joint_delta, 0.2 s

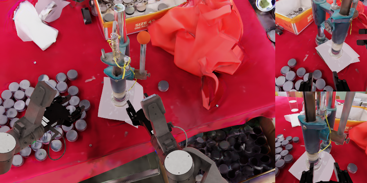R joints 17 13 -63 -97 30 22 -36, 444 116 125, 81 46 -37, 49 -87 1, 45. L joints 32 57 -9 -111 -41 17 -22, 420 295 130, 70 -49 -52, -57 -82 0, 45. Camera 40 87 1072, 42 3 -91, 8 -100 0

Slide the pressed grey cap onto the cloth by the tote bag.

R502473487558493472511501 L500500500500500500500501
